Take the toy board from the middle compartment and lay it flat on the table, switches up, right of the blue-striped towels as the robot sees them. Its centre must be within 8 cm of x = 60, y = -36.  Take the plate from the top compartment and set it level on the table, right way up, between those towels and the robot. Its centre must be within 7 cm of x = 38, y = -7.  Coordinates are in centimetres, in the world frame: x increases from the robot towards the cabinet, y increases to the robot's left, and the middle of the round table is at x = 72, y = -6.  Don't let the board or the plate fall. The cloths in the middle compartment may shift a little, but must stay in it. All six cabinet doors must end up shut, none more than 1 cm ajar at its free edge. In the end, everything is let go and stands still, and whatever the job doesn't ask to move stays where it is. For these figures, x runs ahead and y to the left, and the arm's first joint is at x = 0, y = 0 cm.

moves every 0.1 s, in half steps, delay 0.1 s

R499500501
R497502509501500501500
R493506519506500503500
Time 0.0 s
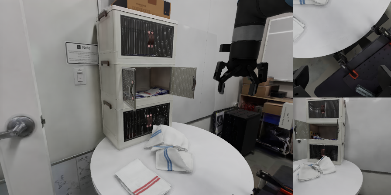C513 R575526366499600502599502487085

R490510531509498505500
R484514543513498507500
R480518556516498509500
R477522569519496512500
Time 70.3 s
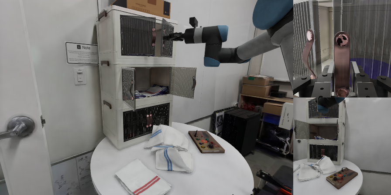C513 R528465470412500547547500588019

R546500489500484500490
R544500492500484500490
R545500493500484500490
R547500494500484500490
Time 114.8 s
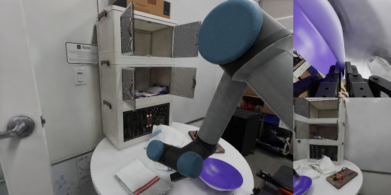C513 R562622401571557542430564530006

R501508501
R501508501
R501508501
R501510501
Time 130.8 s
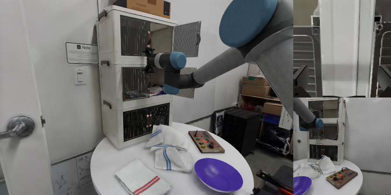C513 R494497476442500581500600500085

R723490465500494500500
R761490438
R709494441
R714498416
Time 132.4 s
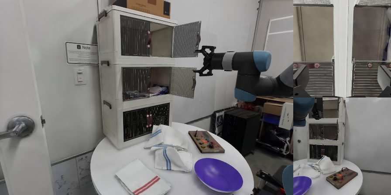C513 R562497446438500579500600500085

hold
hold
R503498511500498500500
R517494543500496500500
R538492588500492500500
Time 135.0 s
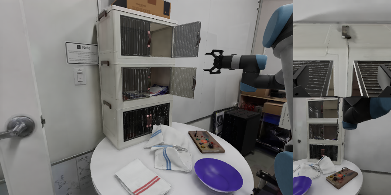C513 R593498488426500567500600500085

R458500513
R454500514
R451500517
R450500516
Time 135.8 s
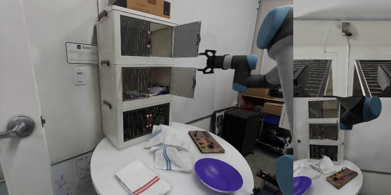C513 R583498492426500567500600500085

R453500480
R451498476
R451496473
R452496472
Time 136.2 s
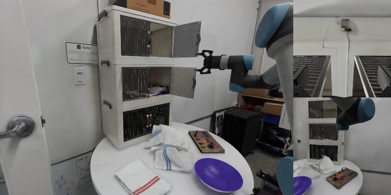C513 R578498490427500568500600500085

R457496473
R455494474500502500500
R455494477
R453494477
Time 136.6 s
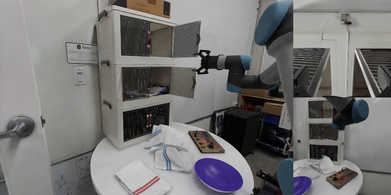C513 R573498488427500568500600500085

R451494479
R450496477500502500500
R450496477
R450496477
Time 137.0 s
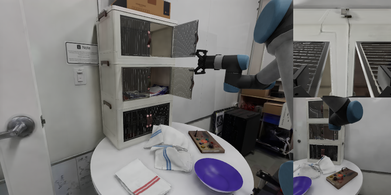C513 R568498485427500569500600500085

R454494479500504500500
R453494483
R452494487
R450494492501504499500
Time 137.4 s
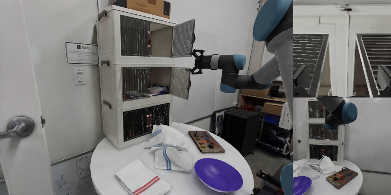C513 R562498484428500570500600499085

R449496493
R449496496501504499500
R448496497
R448496497500504500500
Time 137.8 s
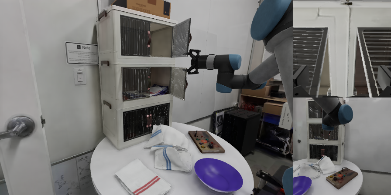C513 R557498483429500571500600500085

R448496497
R448496497501504501500
R448496500
R448498500500504500500
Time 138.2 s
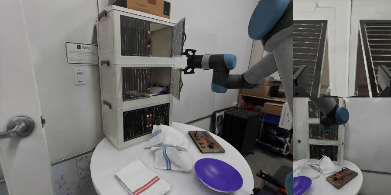C513 R551498483430500572500600500085

R446498502500504500500
R448498503500506500500
R448500503
R448500503
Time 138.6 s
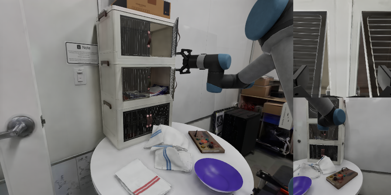C513 R545498484432500573500600500085

R449500502500504500500
R449500504500504500500
R449500507500506500500
R451500511500506500500
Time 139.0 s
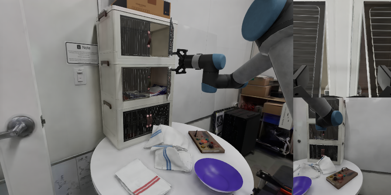C513 R539498484433500574500600500085

R451498514500506500500
R451498514500506500500
R450498516500506500500
R451500514500506500500
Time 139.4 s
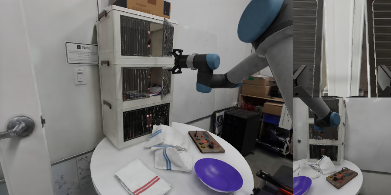C513 R533498486435500576500600500085

R454500514
R462500511
R466500509500504500500
R469500509
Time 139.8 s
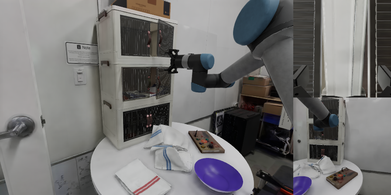C513 R528498488437500577500600500085

R471500511500506500500
R472500512
R473500511
R475500509
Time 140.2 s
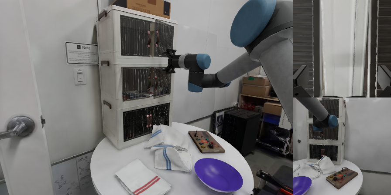C513 R525498489438500579500600500085

R476500508500504500500
R479500508
R480500506
R483500506
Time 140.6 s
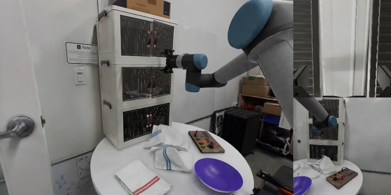C513 R523498491439500580500600500085

R485500505
R483500503
R484500502
R484500502500502500500
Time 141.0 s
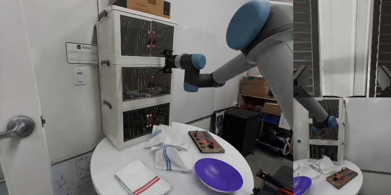C513 R521498492440500580500600500085

R484500502
R486500500
R487500502
R490500502
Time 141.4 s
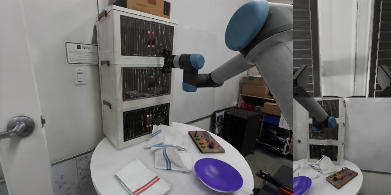C513 R520498492441500580500600500085

R490500502
R492500503
R492500503500502500500
R490500505
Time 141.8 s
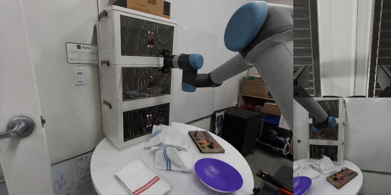C513 R519498493441500581500600500085

R492498506
R492498506
R494498503
R494498500
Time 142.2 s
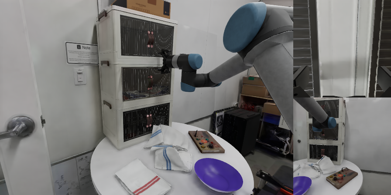C513 R519498494441500581500600500085

R496500499
R496500499
R496500499
R496500499
R496500499
R496500499
R498500487
R504496460
R516492419
R527488369
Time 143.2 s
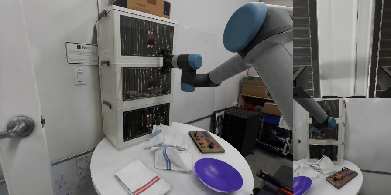C513 R519498492442500581500600500085

R539486322
R547488284
R554494262
R554502259
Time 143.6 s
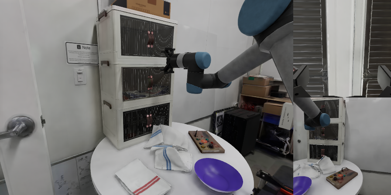C513 R523497474442501581501600500085

R550506281
R540508326
R528506380
R516502427
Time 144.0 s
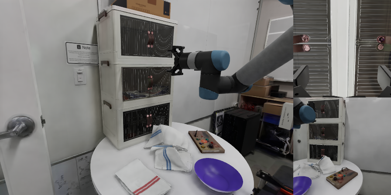C513 R529498449442501581500600500085

R507500460
R504498479
R502496489
R501496493
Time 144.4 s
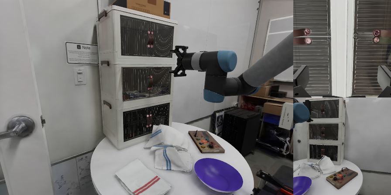C513 R530498442442501581500600500085

R500496494
R501498496
hold
hold
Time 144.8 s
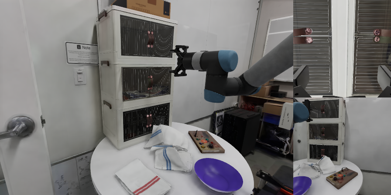C513 R530498441442500581500600500085

hold
hold
hold
hold
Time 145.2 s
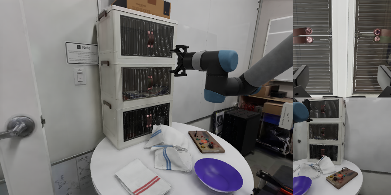C513 R530498441441500581500600500085

hold
hold
hold
hold
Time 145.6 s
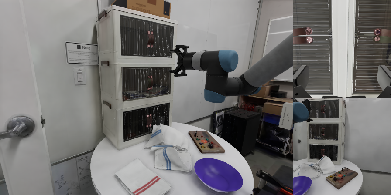C513 R530498441441500581500600500085

hold
hold
hold
hold
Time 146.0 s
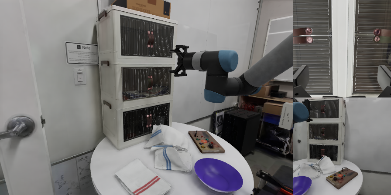C513 R530498441441500581500600500085

done
